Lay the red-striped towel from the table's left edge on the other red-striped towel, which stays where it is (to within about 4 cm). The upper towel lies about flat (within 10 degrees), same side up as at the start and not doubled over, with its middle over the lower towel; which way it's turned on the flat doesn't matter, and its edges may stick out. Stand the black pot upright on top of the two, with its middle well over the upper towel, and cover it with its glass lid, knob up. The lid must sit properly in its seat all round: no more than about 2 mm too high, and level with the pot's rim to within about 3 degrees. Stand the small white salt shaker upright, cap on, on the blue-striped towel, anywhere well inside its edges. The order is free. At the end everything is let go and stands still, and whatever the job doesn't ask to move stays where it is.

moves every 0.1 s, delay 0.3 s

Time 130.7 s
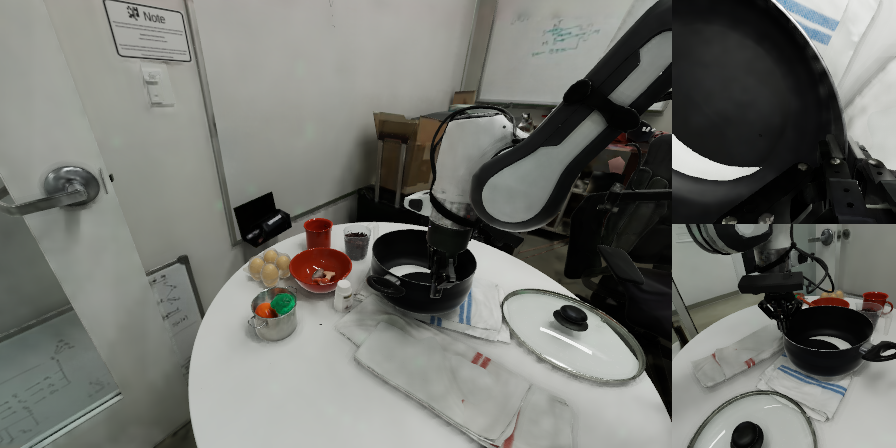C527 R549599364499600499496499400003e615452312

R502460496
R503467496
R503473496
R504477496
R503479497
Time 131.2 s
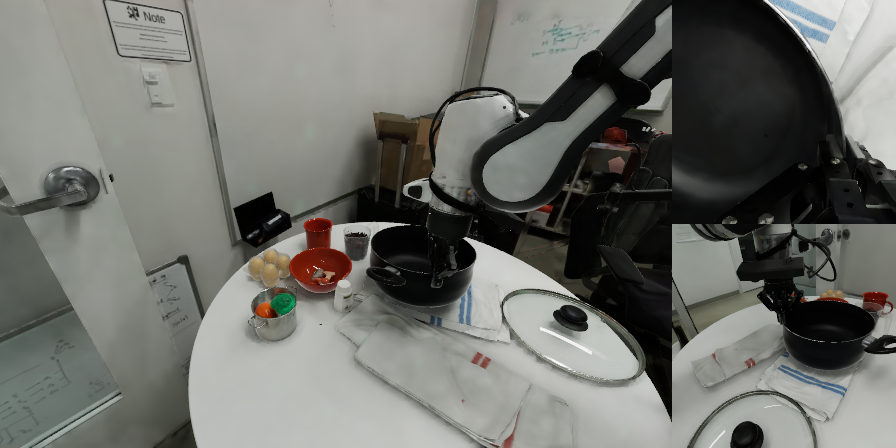C527 R549592364500600499496499400003e616450311

R503478497
R502479498
R501481499
R500487500
R500494501
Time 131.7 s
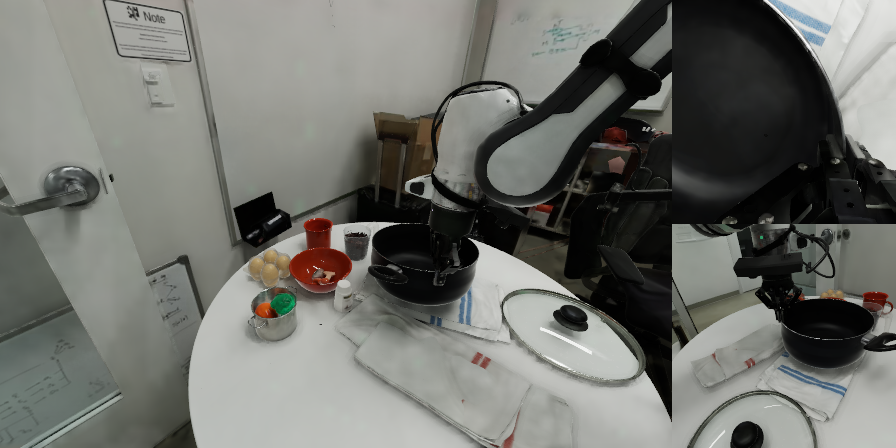C527 R550589363501600499497499400003e618447309

hold
R500505501
R499506502
R498505502
R496504503
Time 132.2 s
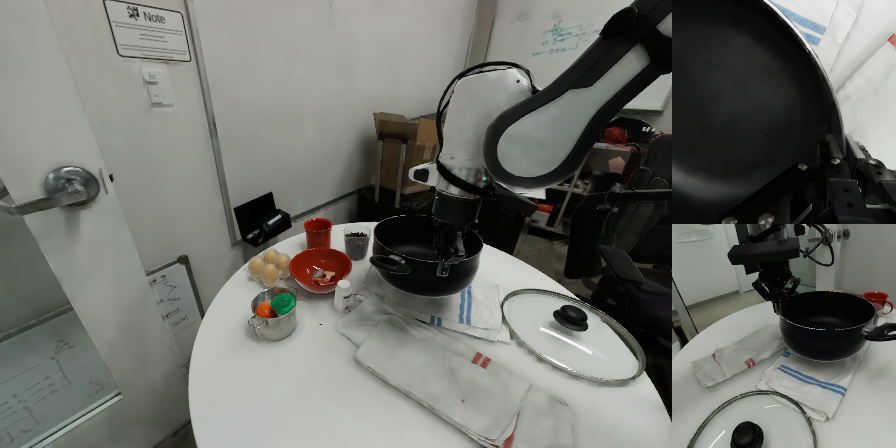C527 R550586363500600499496499400003e619444308

R496504503
R496503503
R496503503
R496502504
R496501504
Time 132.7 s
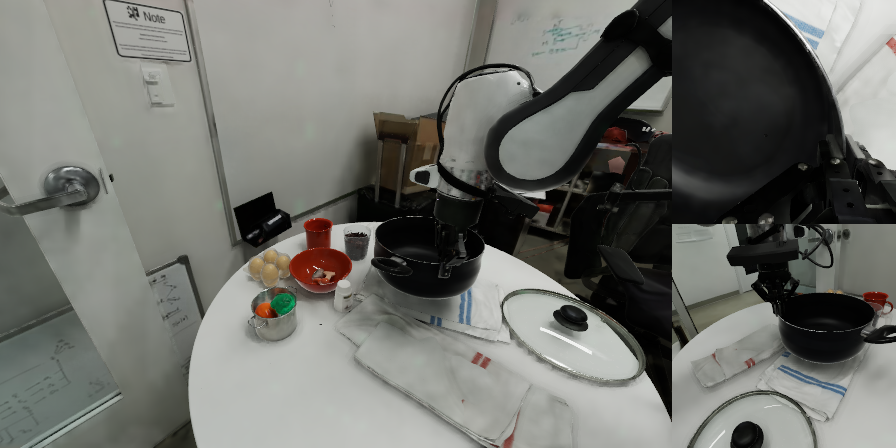C527 R551586362501600499496499400003e619444308

R497501503
R498500502
hold
hold
hold
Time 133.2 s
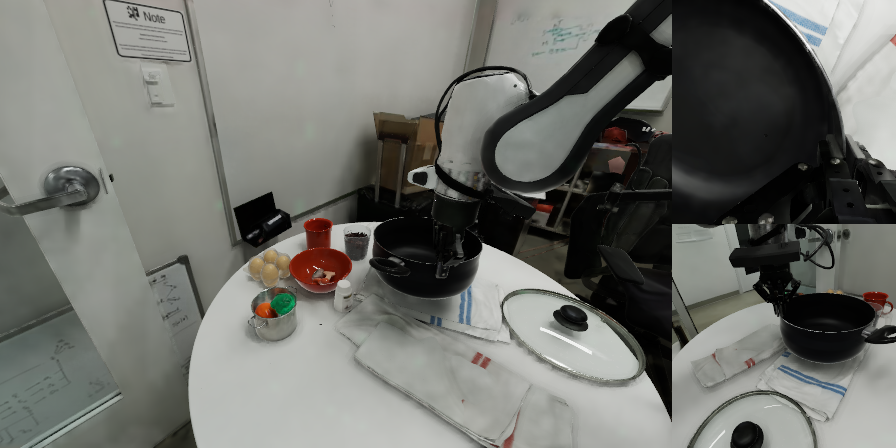C527 R550587363500600500496500400003e619445308

hold
R501500487500499500497
R502500475501498500497
R504500456
R507498439501497500497
R511495428501497500497
R514490423502496500497
R517487424502496500497
